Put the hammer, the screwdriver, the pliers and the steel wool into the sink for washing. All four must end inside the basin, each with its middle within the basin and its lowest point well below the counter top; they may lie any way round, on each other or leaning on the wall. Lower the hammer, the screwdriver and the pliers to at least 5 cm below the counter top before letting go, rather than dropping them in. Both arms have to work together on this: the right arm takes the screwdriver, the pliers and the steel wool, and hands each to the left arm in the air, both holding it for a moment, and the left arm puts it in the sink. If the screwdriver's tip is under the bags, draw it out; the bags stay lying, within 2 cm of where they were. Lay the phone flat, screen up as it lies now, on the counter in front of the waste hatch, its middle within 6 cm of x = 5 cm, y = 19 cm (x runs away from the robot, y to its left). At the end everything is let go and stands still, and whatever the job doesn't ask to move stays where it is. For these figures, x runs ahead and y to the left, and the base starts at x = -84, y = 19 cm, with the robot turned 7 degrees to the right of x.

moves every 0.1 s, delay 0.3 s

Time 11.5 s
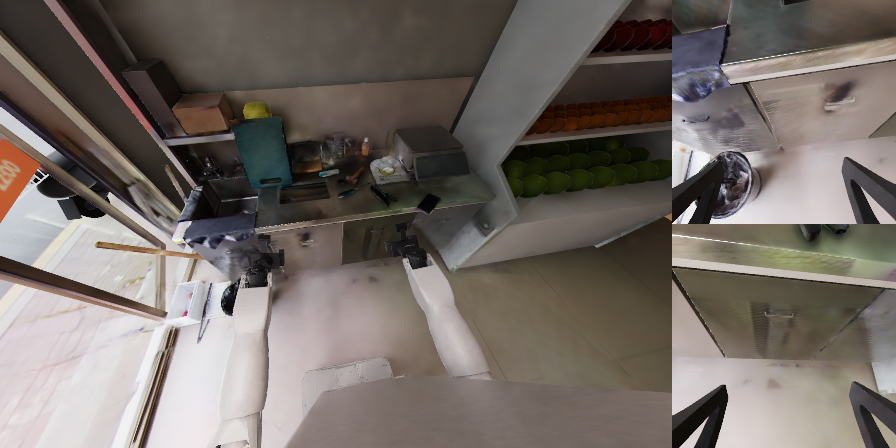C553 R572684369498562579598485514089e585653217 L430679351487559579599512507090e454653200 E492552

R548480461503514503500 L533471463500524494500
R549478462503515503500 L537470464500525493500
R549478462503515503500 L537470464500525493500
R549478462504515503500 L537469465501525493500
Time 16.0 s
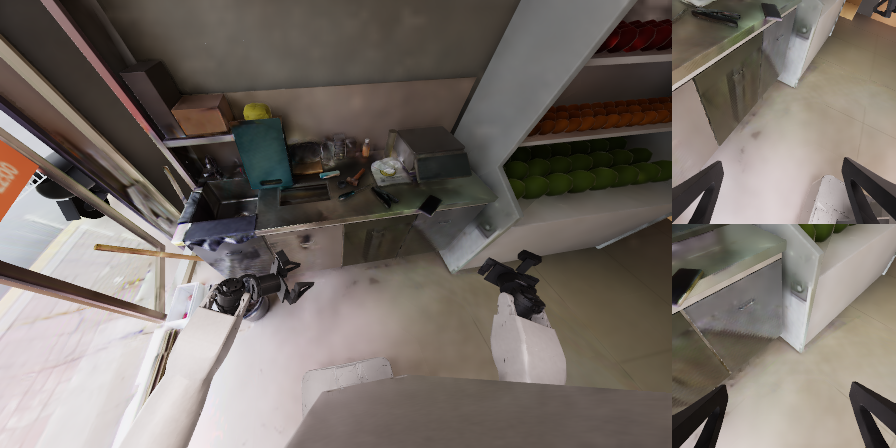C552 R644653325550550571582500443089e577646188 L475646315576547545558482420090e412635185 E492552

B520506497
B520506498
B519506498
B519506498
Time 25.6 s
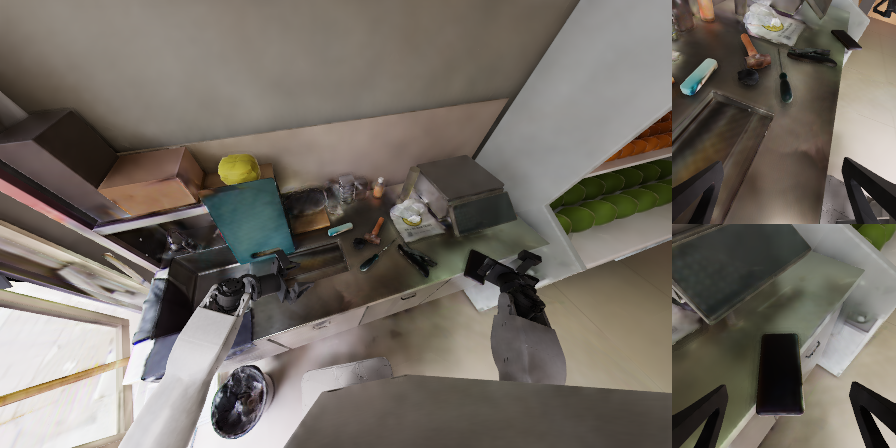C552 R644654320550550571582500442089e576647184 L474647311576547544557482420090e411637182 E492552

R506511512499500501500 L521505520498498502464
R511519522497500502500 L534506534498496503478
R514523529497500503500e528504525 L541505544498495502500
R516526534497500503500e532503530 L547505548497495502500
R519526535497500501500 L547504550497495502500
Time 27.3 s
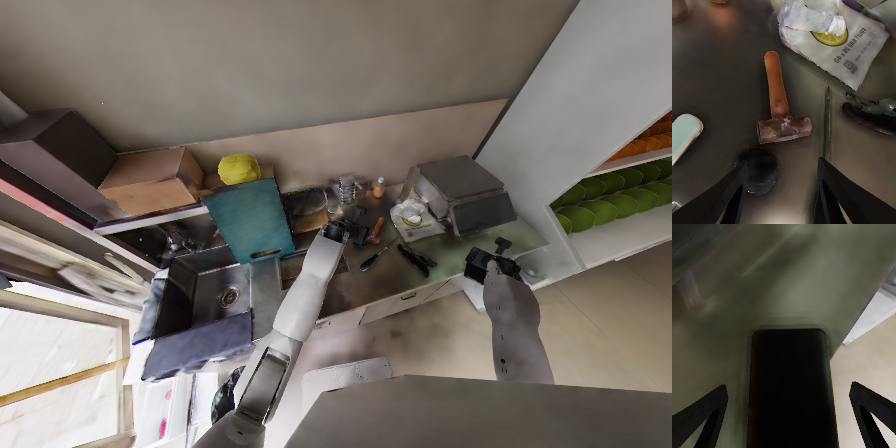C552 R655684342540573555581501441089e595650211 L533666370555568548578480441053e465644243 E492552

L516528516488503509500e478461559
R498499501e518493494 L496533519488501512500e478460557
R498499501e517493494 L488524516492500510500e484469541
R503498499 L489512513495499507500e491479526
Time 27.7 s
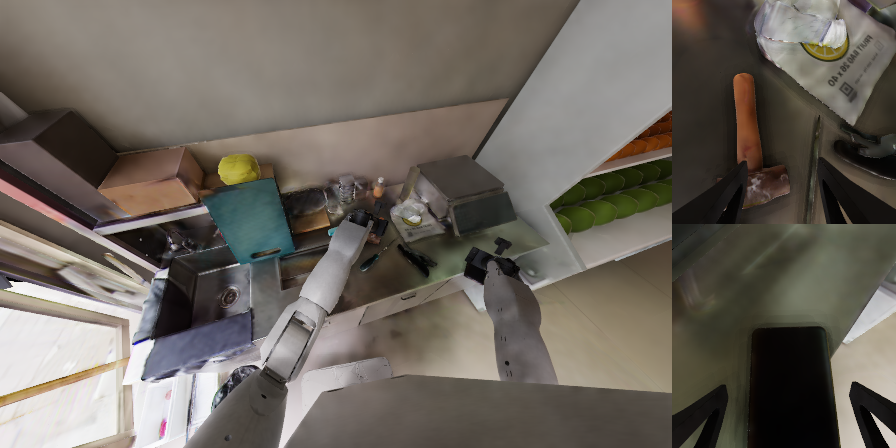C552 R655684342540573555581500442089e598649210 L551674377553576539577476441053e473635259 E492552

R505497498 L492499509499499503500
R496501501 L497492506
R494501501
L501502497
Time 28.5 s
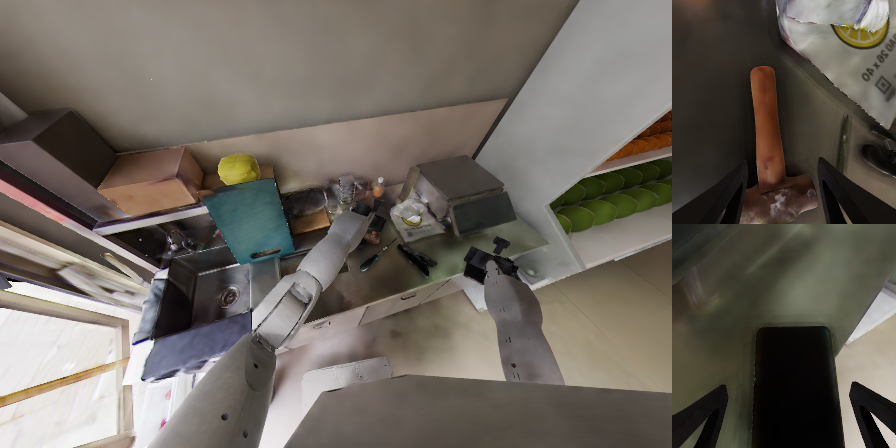C552 R654684343539573556582500443089e601648209 L548679383546582534580479444053e468627271 E492552

R501500499 L501499503500501500500
R502500497 L502500506
R503500497 L502500508500502500500
R504500496e518492492 L502497510501503500500e494484516
R503499498e521491492 L504492510e493484517
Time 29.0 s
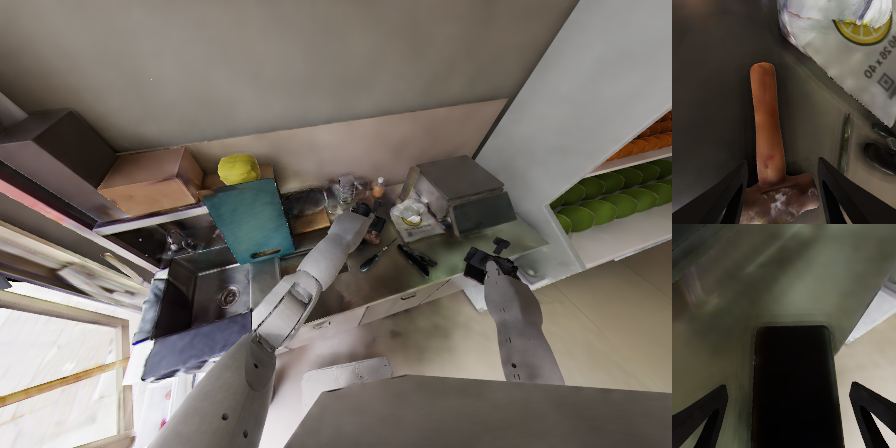C552 R654684342539573555582500442089e603648208 L547682382545584532580479444053e468626272 E492552

R506500498 L500492510
R503503500 L497497508
R501503500 L499501503
R499504500e514493496 L500502502
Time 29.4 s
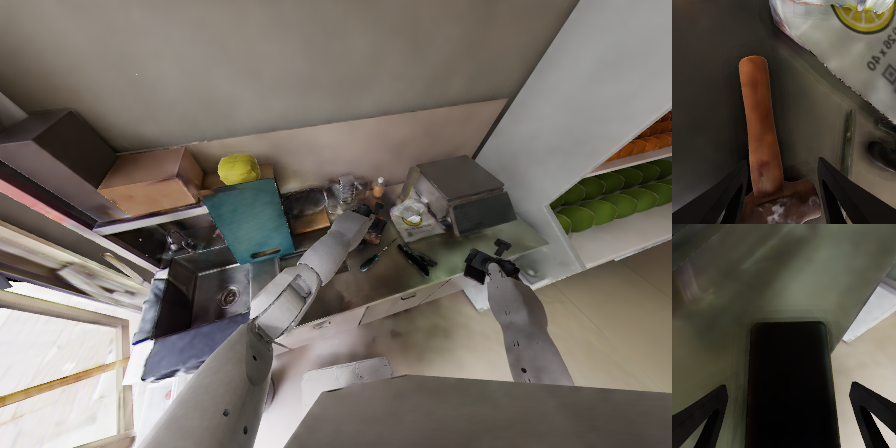C552 R656684341539573556582500442089e607646206 L549681384546583531578479441053e467623275 E492552

R499504501e517492496 L500505501e494492506
R502504500 L500504501e492491508
R507502499 L499502502
R502504500 L494499509
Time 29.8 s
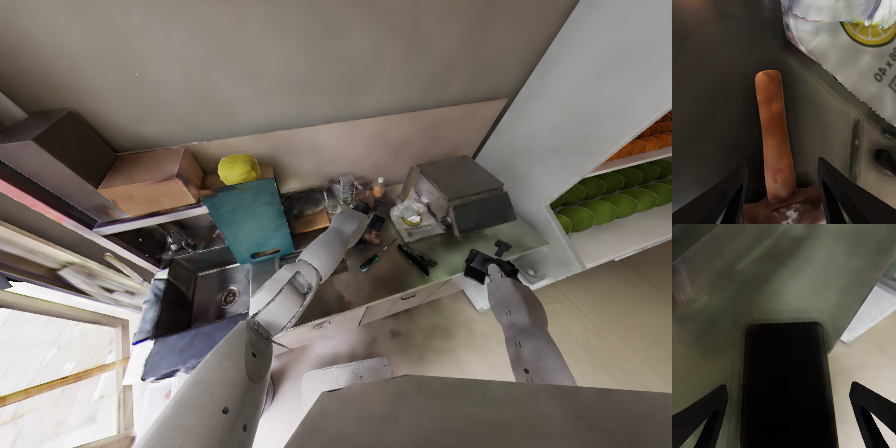C552 R653688342538574556582502443089e609645206 L549683384546583532578479441053e467622276 E492552

R501504500e510494498 L495499506
R501504500e512493498 L499502502
R502504500 L500503502e496492506
R502504500 L499504502e496491507
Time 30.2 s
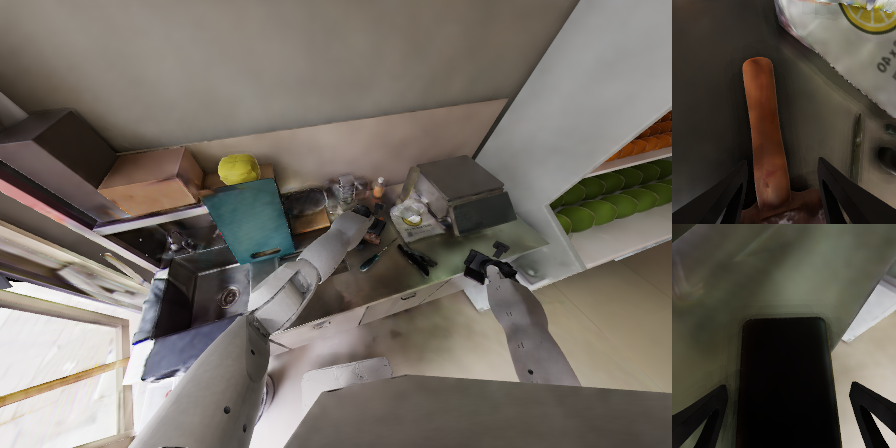C552 R655689341539573556581501442089e612644205 L549686384546583531578479441053e466621278 E492552

R501505500 L498502503
R501505501 L496499508
R501505501 L498502505
R500505501e508495500 L500504502
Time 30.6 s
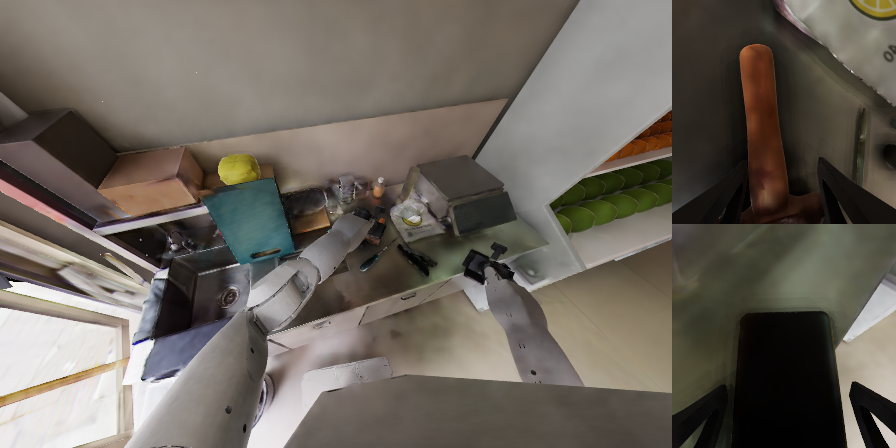C552 R656691341539573555581500442089e614643205 L550689382546583530578479441053e465620278 E492552

R500506501e508495500 L501504501e499493505
R500500500 L500500500
R500500500500500500500 L500500500
L500499502
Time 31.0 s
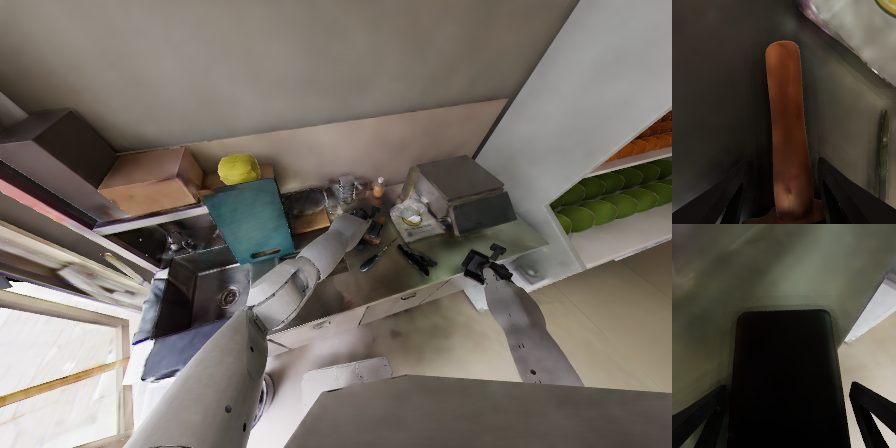C552 R656693342540572556581501442089e615643205 L547692384545583532579480441053e465619279 E492552

hold
R499499500
R499498500
R499498500500500500460 L501498501500500500460
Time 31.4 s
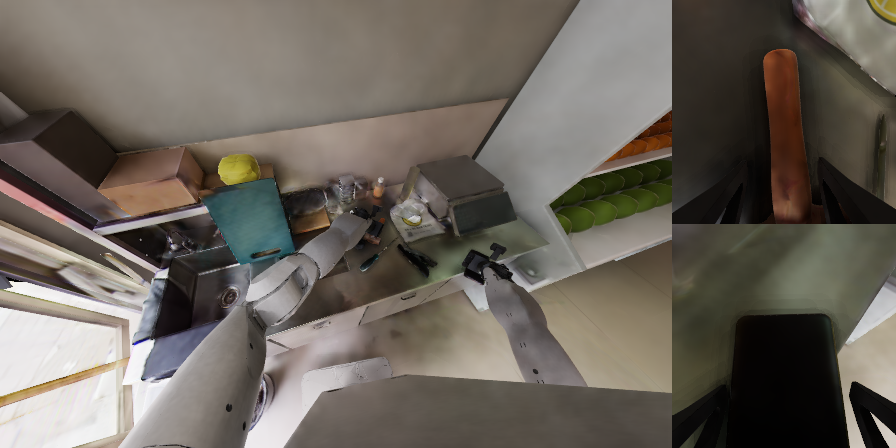C552 R656693342540572556581500442089e616642205 L548691385545583532578480441053e465618280 E492552

R499498500500500500460 L500498500500500500460
R500498500500500500460 L499498501500500500461
R500498500500500500460 L499498501500500500470
R500498500500500500460 L501498500500500500470
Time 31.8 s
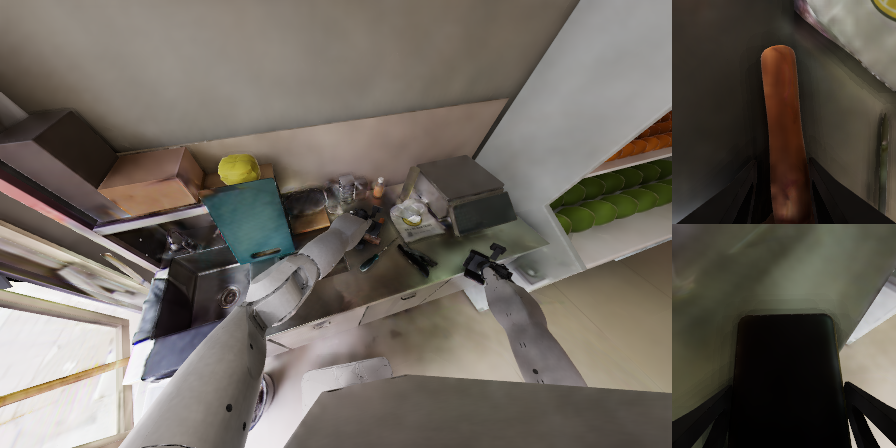C552 R656693342540572556581500442079e616642205 L548691385546583532578480441034e465618280 E492552

L500498500500500500470
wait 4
R500487500501500499490 L501483501503499498490
R500475499502500498490 L501468501505498496490
R495457500505498497490 L494448497509499492472
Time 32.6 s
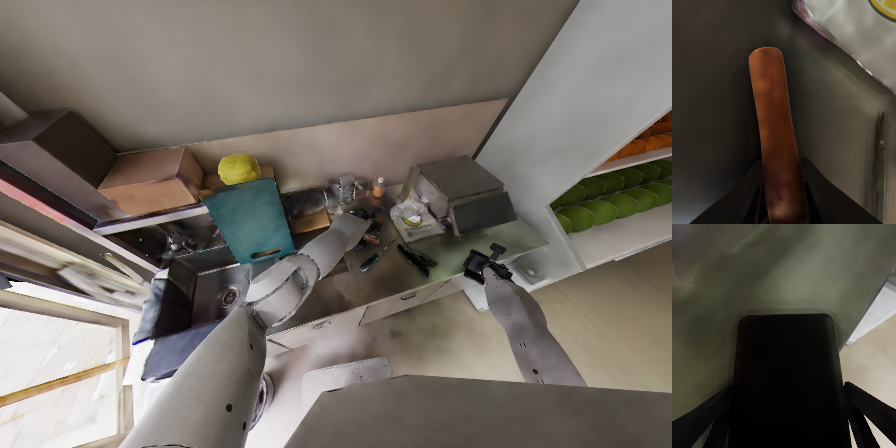C552 R656693342540572556581500442079e616642205 L548691385546583532578479441030e464619280 E492552

R495443500507496496490 L487437492511500489472
R476451498506489496490 L467442484512502490472
R460462495504482497490 L451459473510504493490
R448480491502478498490 L439481460507506496490e414498468
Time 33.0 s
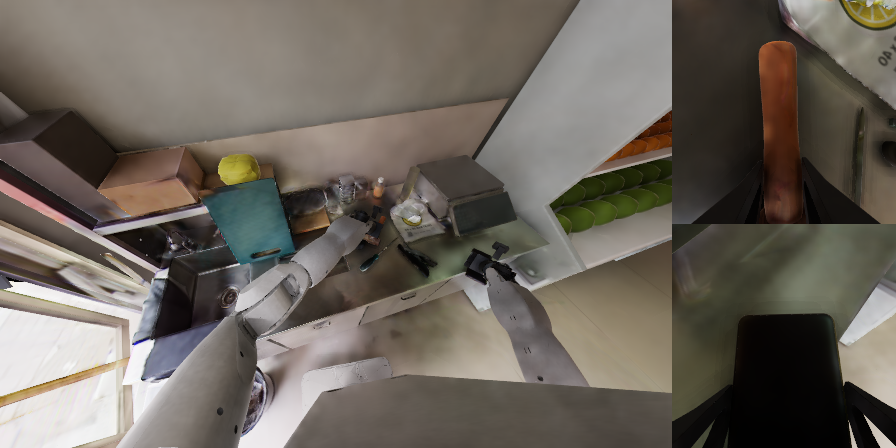C552 R653682340540570560583501444079e618641200 L546680380549578539578481440028e453623274 E492552

R444492488500477498490 L432486452507507496490e408493462
R445495489500477498490e533472482 L428484447508509496490e405487456
R446493491500476498490e535471489 L420478447510509496490e402481450
R448489493501476498490 L416476442511510495490e401475443
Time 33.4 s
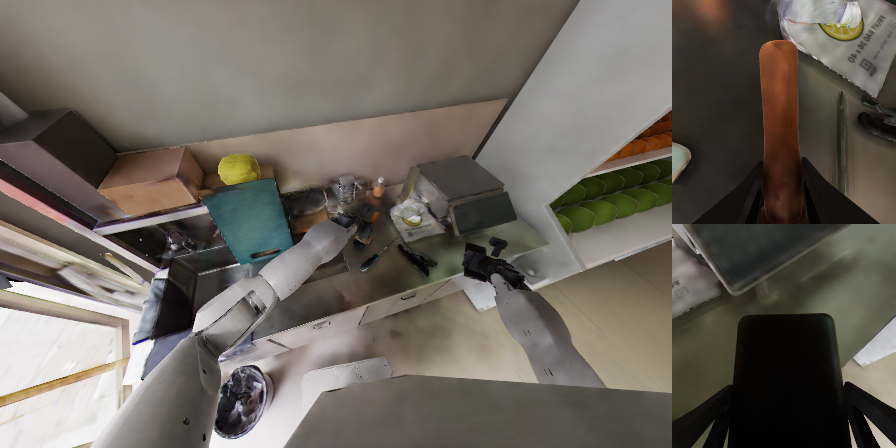C552 R634674337523567571595501468079e625634191 L531674371554572542574482435028e432624265 E492552

R448489494502477498490 L416479438510510496490e403472438
R468492497502486499490 L428483444508509496490e419474445
R468493497501486499490 L426483443508509497490e422471441
R481493500501491499490 L440482453507508497490e437473451
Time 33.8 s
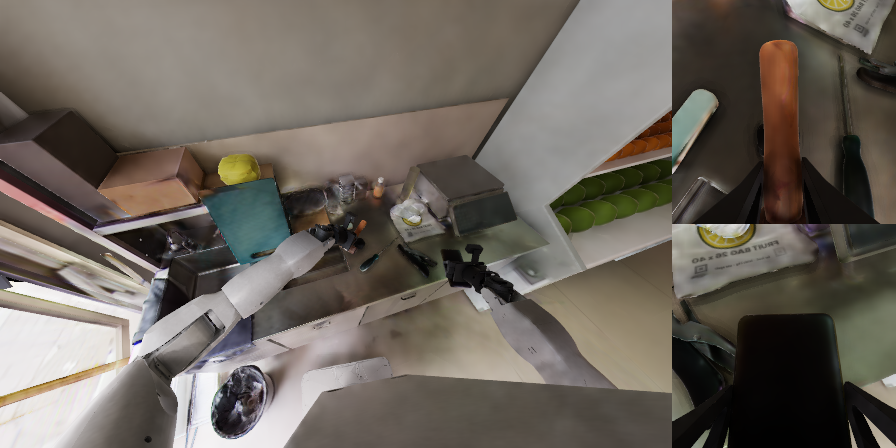C552 R614674333502568574600500497079e634627187 L517672362558569544570485431028e414622256 E492552

R464491497501485499490 L438481454507508497490e439470449
R476492499502490499490 L450483465506506497490e453474459
R466491498502485500490 L449483466507505497490e456472458
R478493500502490500490 L463485477505504498490e469478470
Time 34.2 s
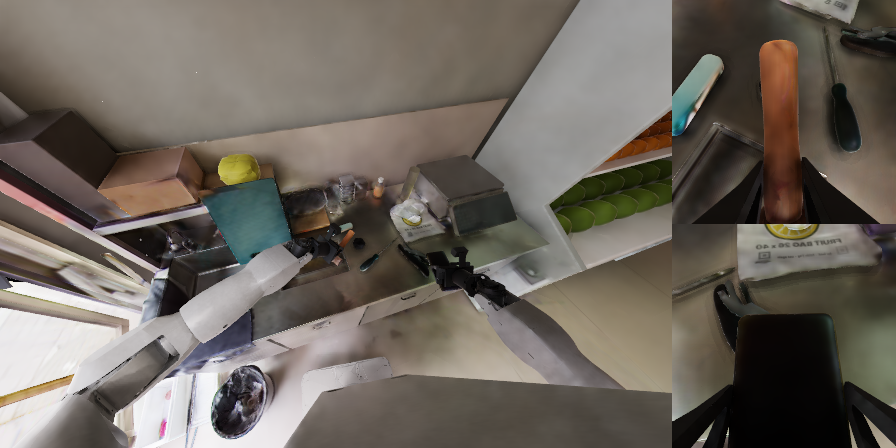C552 R602674330489568573599500515079e641622188 L501671347563565542564487424028e397617243 E492552

R467491498502485499490 L462486476505504498490e471476469
R477491501502490499490 L473486486505503498490
R464489500502485500490 L472483479505504496490
R477490502502490500490 L477486486504503498490
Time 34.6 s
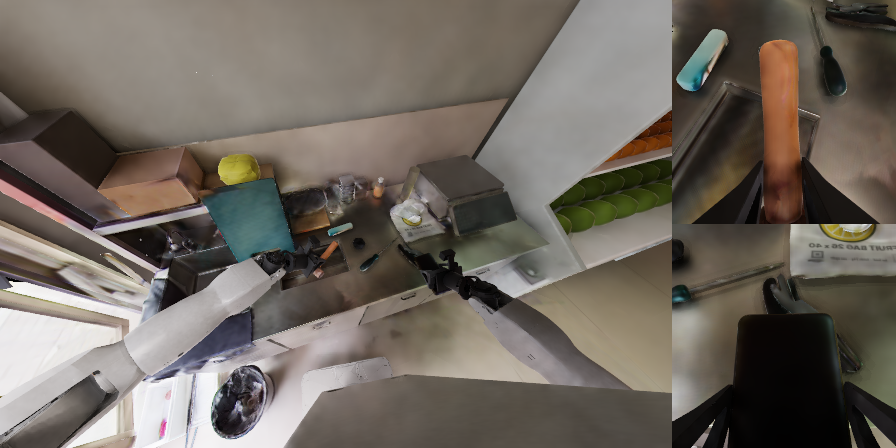C552 R590674328477568570595500531079e645619192 L484670335566563542559491420028e383609229 E492552

R465490499502485500490 L471485479504504497490
R478491501502491499490 L475487487504502498490
R465490500501485500490e505499521 L465487482504502498490
R478490503502490500490 L474488489504501499490
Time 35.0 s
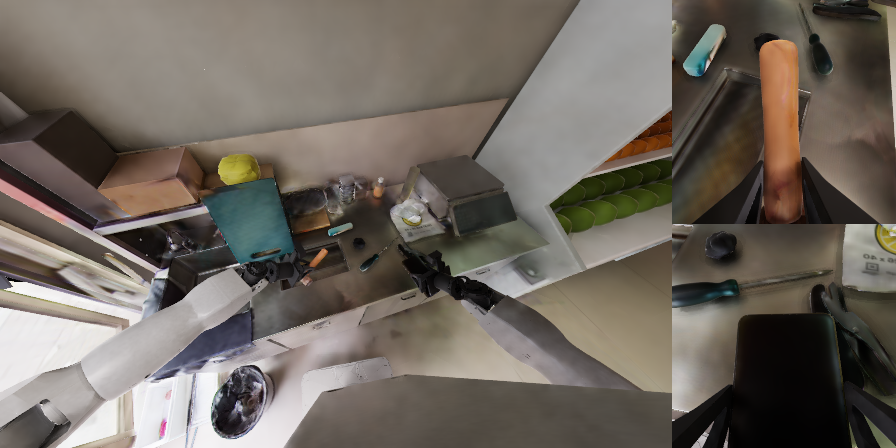C552 R578674325466568565589500546079e649617197 L474668327569560541555493417028e376602220 E492552

R465490501502486501490 L467486484504502498490
R478492501502491500490 L475487490504501498490
R465490500502486500490 L461487490503498498490
R459490500502483500490 L445488490503496499490
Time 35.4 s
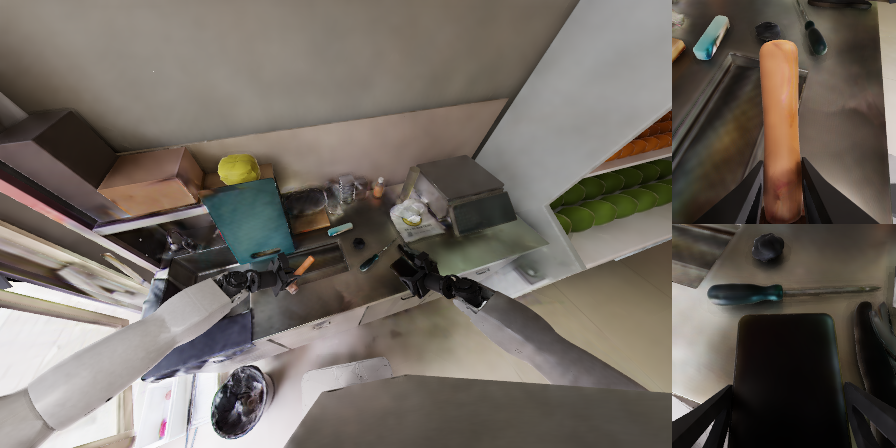C552 R565673323455568558579500561079e650617204 L461667318571558541553496415028e369592211 E492552

R465490500502485501490 L459488495503497499490
R465488503503485500490 L450491501501492502490e492478481
R457491501503481499490 L444490506501489501490
R440490495501475500490 L435491508500484500490
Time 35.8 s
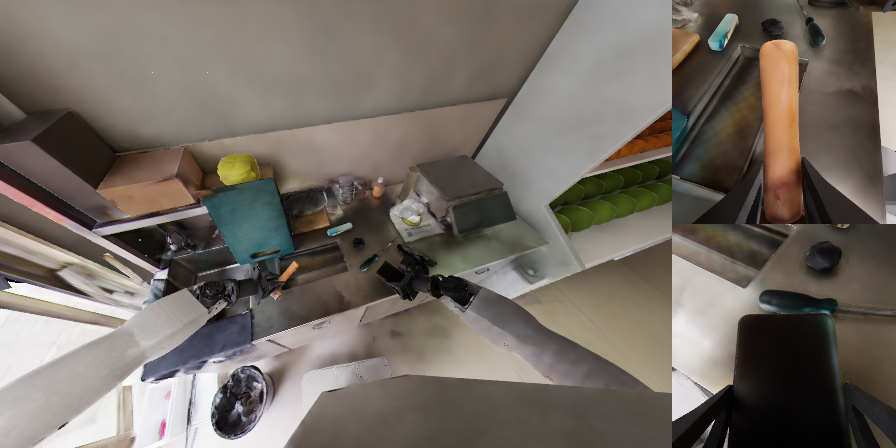C552 R549674318442568545564503577079e650618212 L443667312569558544555497417028e365584204 E492552

R435488497502474500490e481516549 L423497511498482503490
R431488498503472500490e474519553 L422496518498481504490
R424488496502470501490e467520559 L428492521499481503490
R418488493502468501490e461521564 L434489521500482502490
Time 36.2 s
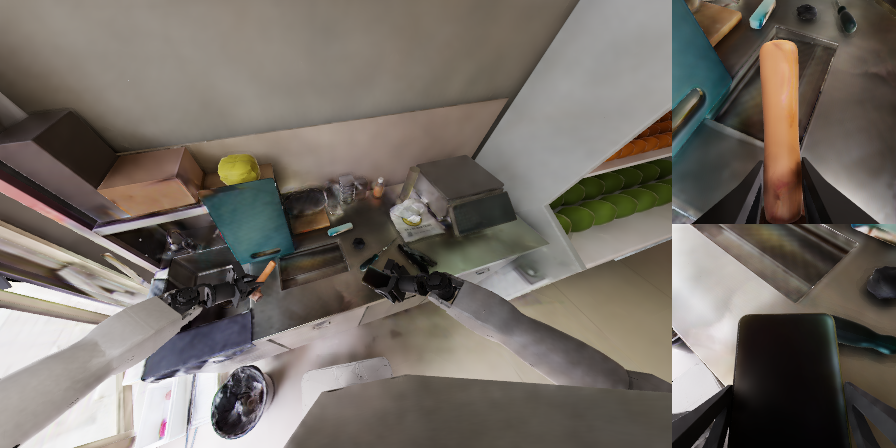C552 R535674315435569531545502589079e647620223 L422668313559560554569496428028e362576198 E492552

R414489491502465501490e454521569 L432492519499482502490
R412488492502464501490e448520572 L429493519499481503490
R427488495502470501490e455515561 L456490515501488502490
R425488494502470500490e449514563 L457489516501489501490
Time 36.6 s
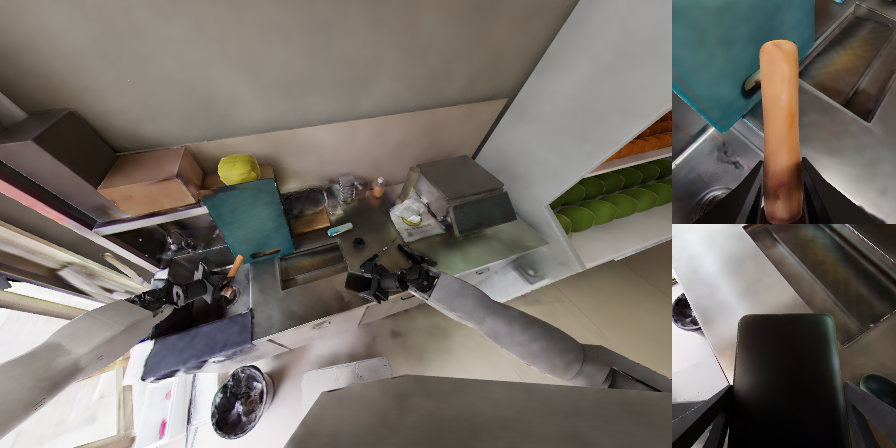C552 R517674311429569514521502598079e640626236 L394669319541565564586496448028e361571196 E492552

R441488497502476500490e459509551 L476488514501493499490
R439498497503476500490e452509551 L463500519500488501490
R439510497503476499490e447509549 L450511523498482503490
R453524501503483497490e453508535 L458532526497480502490
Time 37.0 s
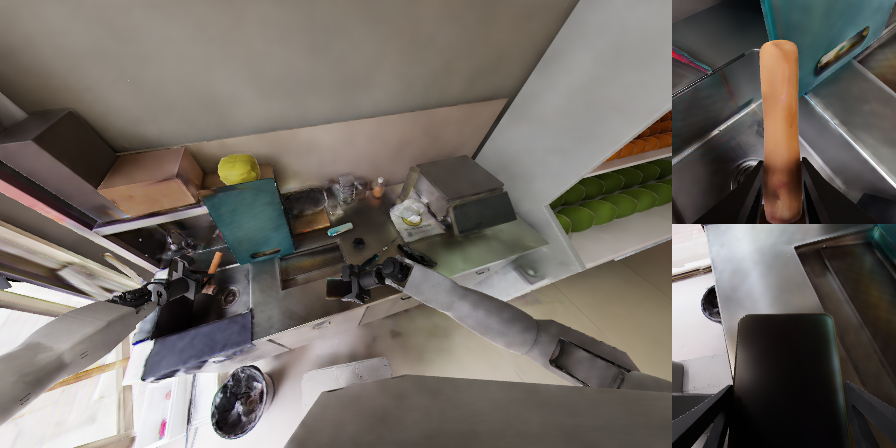C552 R501674308428569496498503600079e630630248 L379670321529568567593497462028e361571196 E492552

R469534503502490496490e463507521 L477543524497483501490e517550518
R487521502501496498490 L498531518498490498490e514539512
R497511501 L506537515498491498490e517540514
R501503504 L503530509498493499490
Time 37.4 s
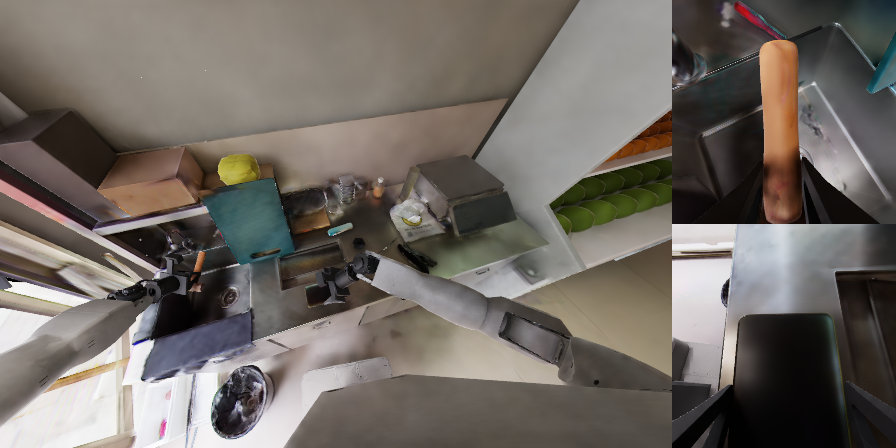C552 R483682306433572481472500596079e614634261 L359680326509574567599502485028e363578200 E492552

R501508504501500499490 L498533512498491500490
R500505502 L495518513499493500490
R500506502 L494525518499493500490
R498501501 L502517516499497499490
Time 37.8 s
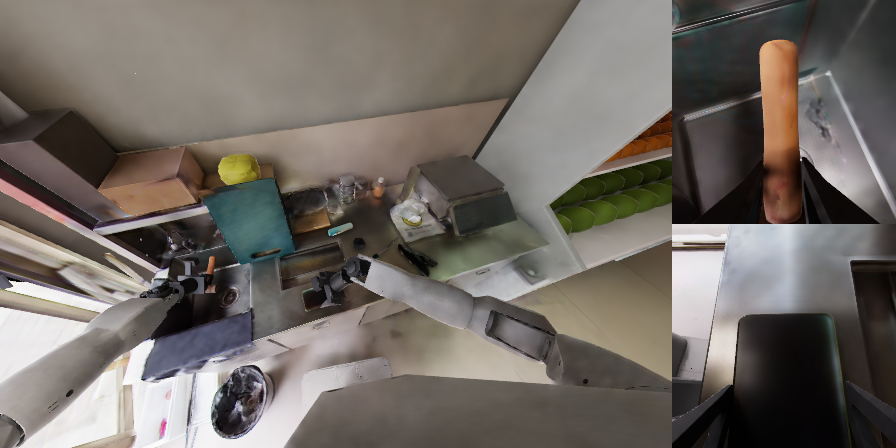C552 R482689306435573479470501596079e610635262 L362699328503578563600499497028e370595206 E492552

R498503501 L500526517498495500490
L503520514499496499490
L498529515497497499490
L502538513495499499490
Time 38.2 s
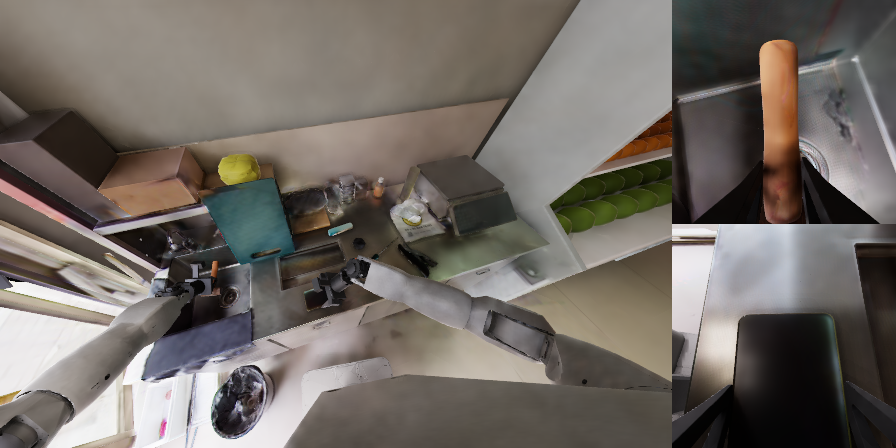C552 R482692306436574479470501596079e609635262 L360711330497581558600500505028e376604212 E492552

L497524514497498500490
L502514514500499499490e519516517
L506511514501500497490e518514516
L496514511
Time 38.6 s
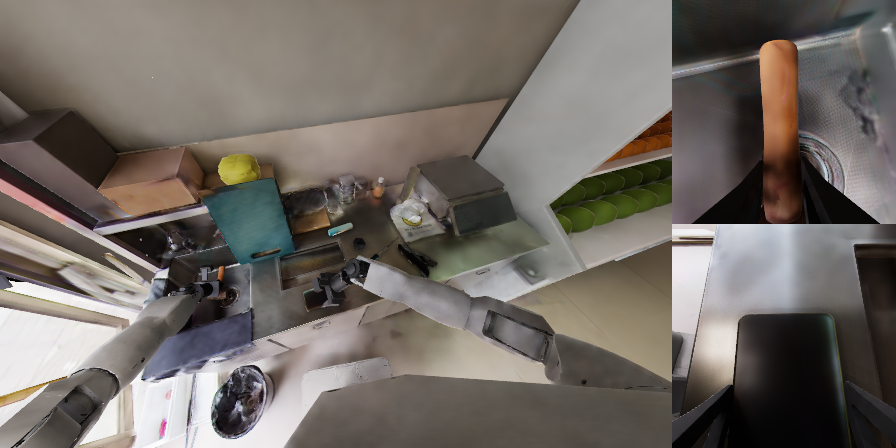C552 R482693306435574479470501595079e609636262 L357728330493586551600503508028e383613220 E492552

L497517505499499500490
L500506508
L501495512
L500493508
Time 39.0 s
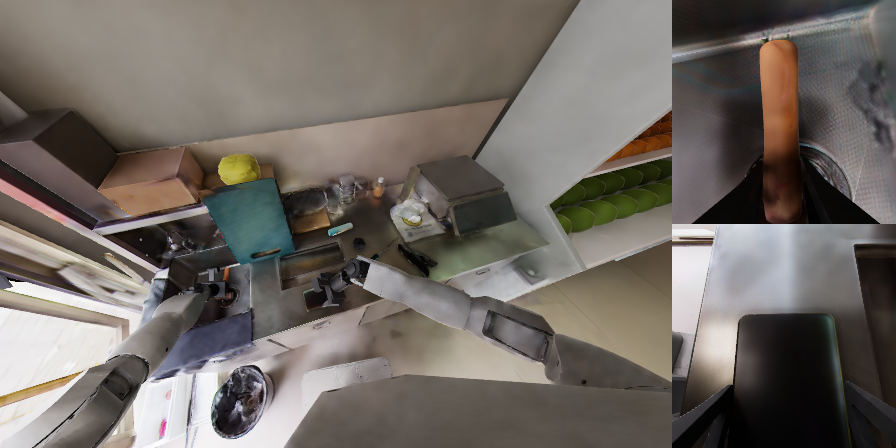C552 R482693306435574479470501595079e609636262 L359736331496587549600500508028e390619225 E492552

L500493507
L500494506
L500494506
L500494505
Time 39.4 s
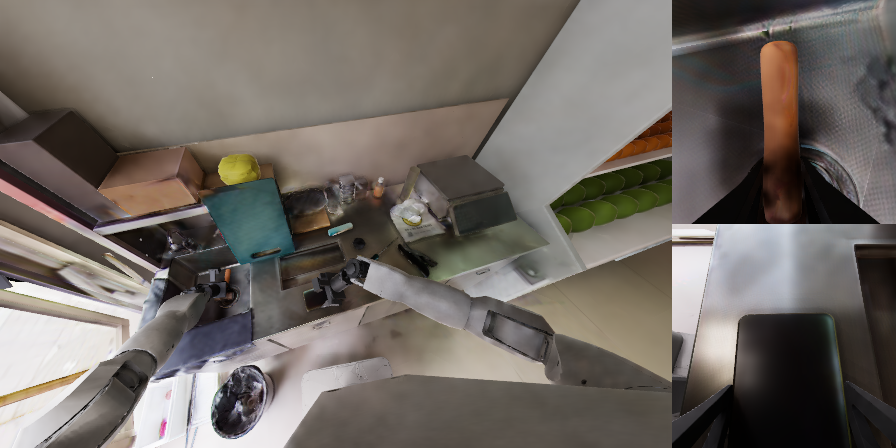C552 R482693306435574479470501595079e609636262 L359736332496587549600500508028e392620227 E492552

L499495504
L499496503
L498497501
L498498500
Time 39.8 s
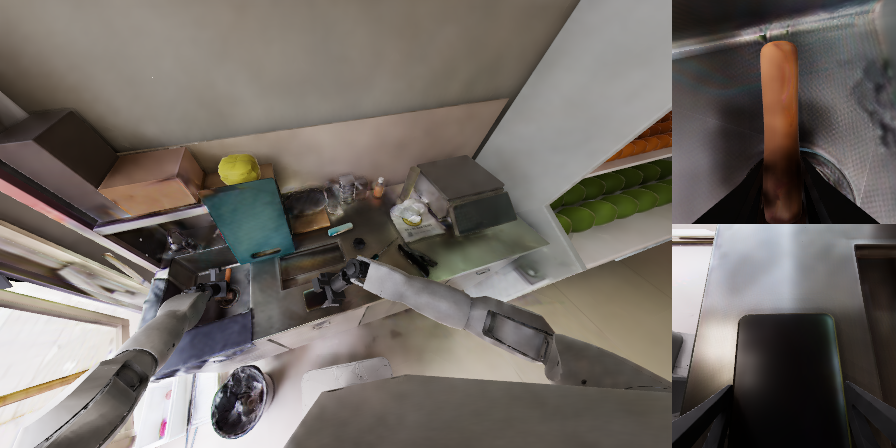C552 R482693306435574479470500595079e609636262 L360736333497587550600499508028e392620228 E492552

L498498499
L499498500
L499498500
hold
R500499500500500500514 L499498500500500500522
R500499500500500500511 L499498500500500500522
R500499500500500500511 L499499499500500500520
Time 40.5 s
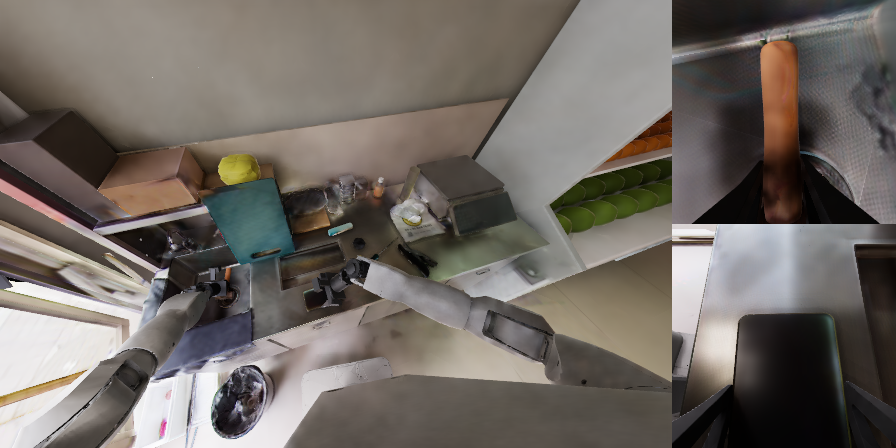C552 R482693306435574479470500595079e609636262 L359735334497586550600499508028e391619228 E492552

L502503495
L504506494
L504504495
L503503496
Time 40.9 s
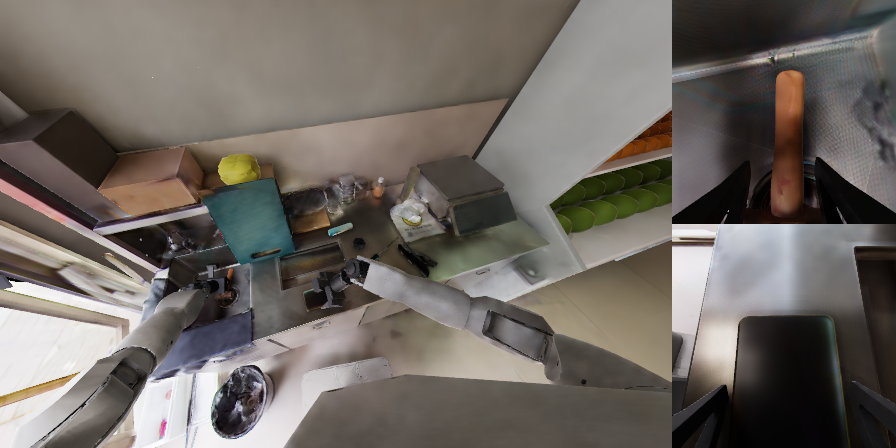C552 R481692306435573479470500595088e609636262 L358732337496585553600500508048e391619228 E492552

R501484501 L501485497
R501470501 L502468499501500500500
R509452503500502501500 L498451496506501501500
R511467506 L491458494507500502500
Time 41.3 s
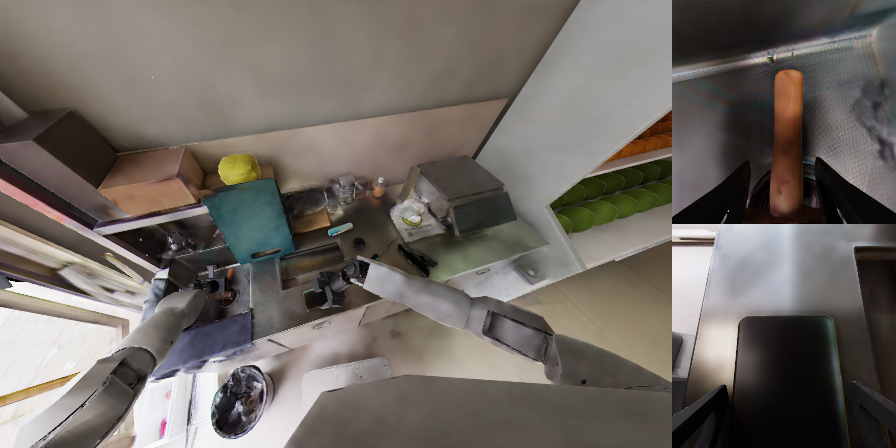C552 R481691306435573480470500595088e610635263 L360732336496586552600499508048e389617226 E492552

R519467508501504499500 L491455489509500502500
R514482503500503499500 L496470489506500502500
R530486505500507501500 L508465486508505499540
R528499507499507500500 L505472488507505500540
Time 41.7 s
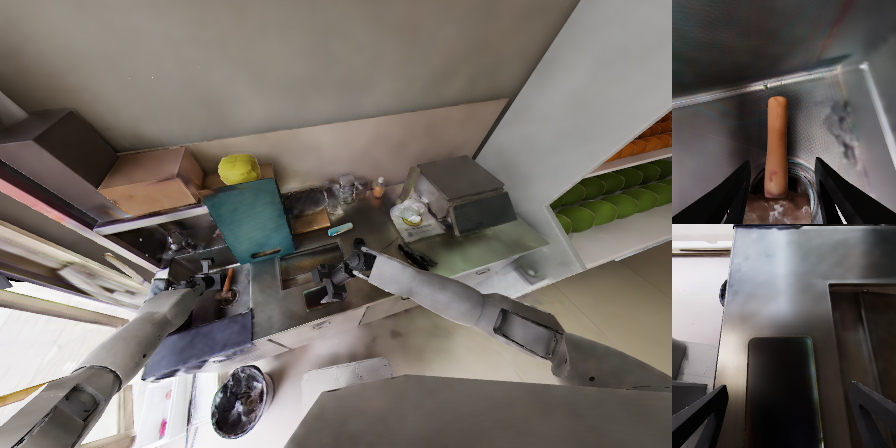C552 R483677308433572482473499596088e614633263 L359716337495581559600500508048e381611217 E492552

R546504510499511498500 L506461484509506500527e482474468
R530503506499508499500 L498469486507504501507e486478475
R539500506499510500500 L503461480508508500500e482467471
R528501505499507500500 L506472479505508500500
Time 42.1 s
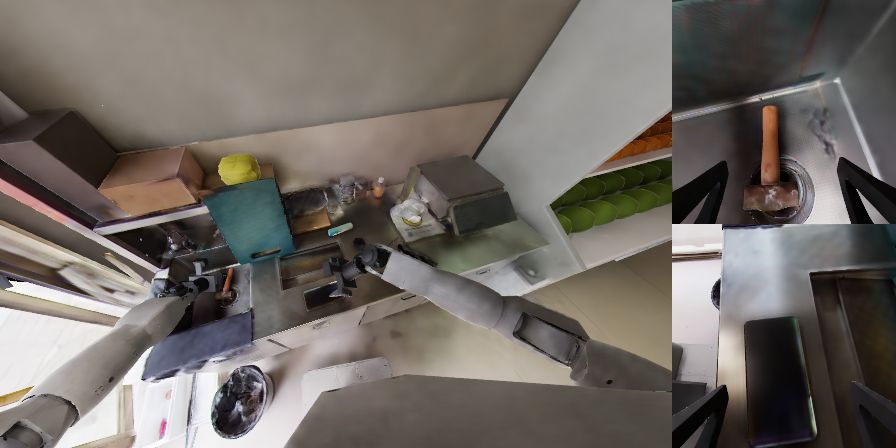C552 R494673313432573490484499599088e623630259 L363702333500573568600498503088e373601206 E492552

R541501508499510500500 L506466477506509500500
R529502505499507499500 L503472483506507500500
R541502508500511499500e523490475 L509463481507510499500
R527501504499507500500e515494482 L504470486506507500500
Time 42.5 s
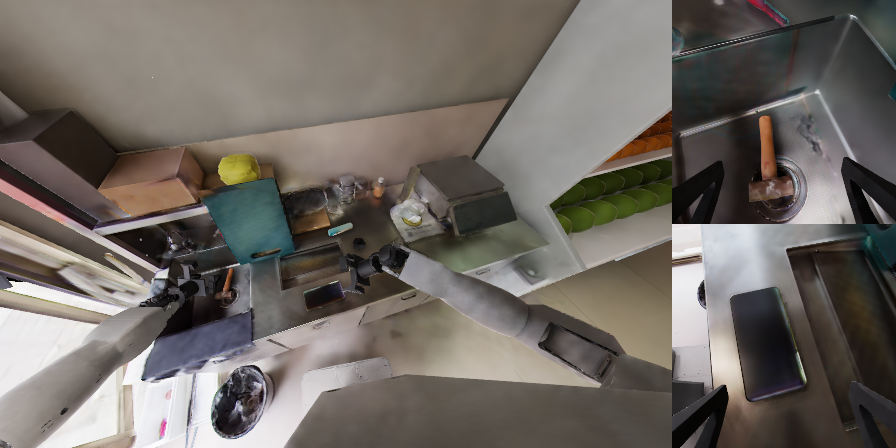C552 R506671317430572498496499600088e631627253 L364690327506565575600499493089e368591197 E492552

R541501507499511500500 L505465480507509500500
R529503503499507500500 L504471485506507500500
R543503508499510499500 L506474483504507500500
R553500514499514500500 L506472486505507500500
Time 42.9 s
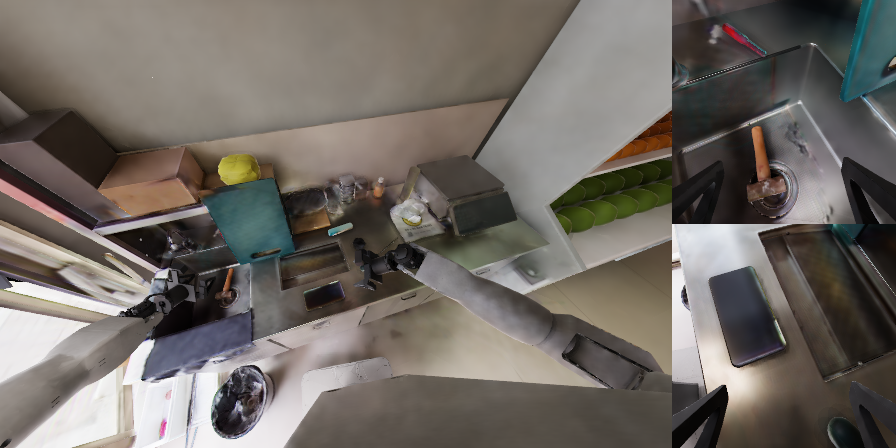C552 R518671321430571507509499600088e638624246 L368676322516556581598499481089e363578192 E492552

R565501517499518500500 L503480491504505500500
R569506513499517499500 L499493494
R567506512498517499500 L498498499
R566505512498517500500
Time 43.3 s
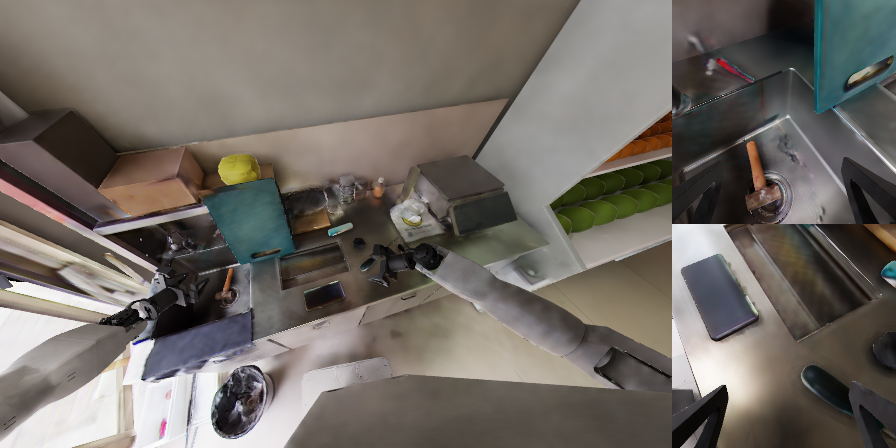C552 R534669327431570519525499597088e646619239 L370667317523551583596500473089e361569190 E492552

R566508514497517498500e514484476
R565513513496517496500e509489479
R561520512494516494500
R557525511492515492500
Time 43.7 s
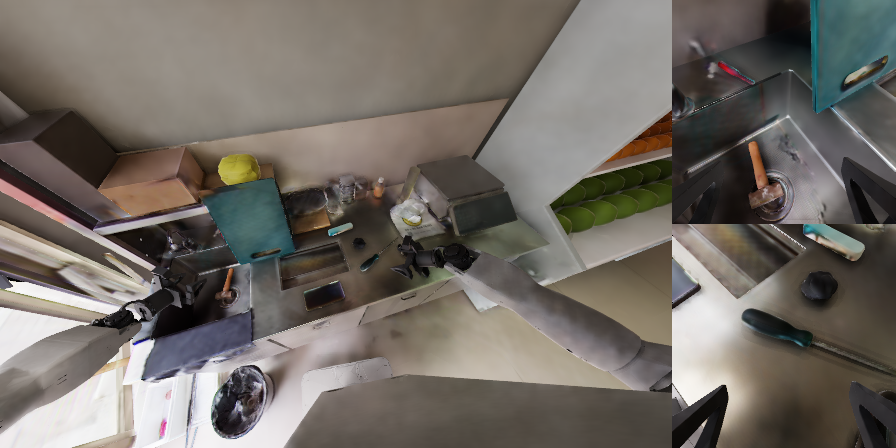C552 R564669337439570537551499586088e655611229 L370666317524551583596501472089e360566190 E492552

R545523509492512493500
R532516508494509494500
R516506505497504497500
R504499503
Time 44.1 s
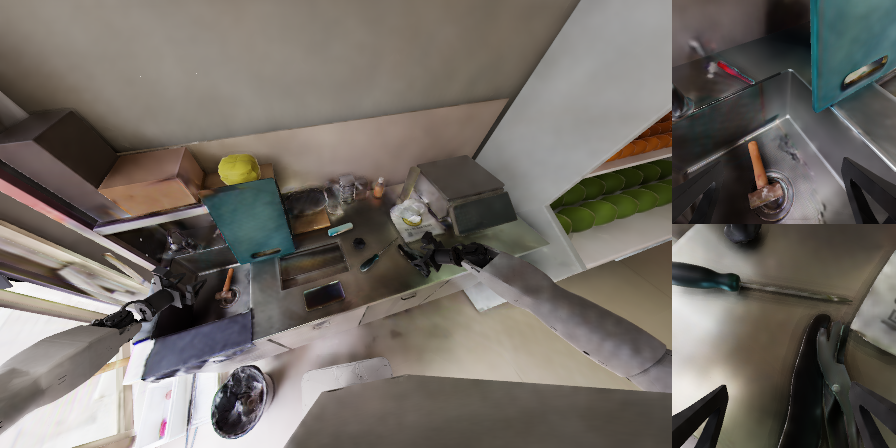C552 R586678343455579541568500573088e657609225 L370666317524551583596501472089e360566190 E492552

R500498501
hold
hold
hold
